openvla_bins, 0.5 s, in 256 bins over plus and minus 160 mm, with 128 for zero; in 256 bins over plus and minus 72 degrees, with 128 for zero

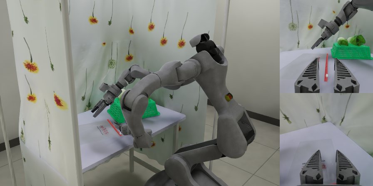R -306 134 1847, -68 74 4, -31 -33 89, 69. L -123 186 1730, -46 -13 88, 88 -16 44, 68. Camera 857, 0 -94 -34

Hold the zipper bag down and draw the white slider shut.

128 126 126 128 128 129 148 129 130 128 128 128 128 148
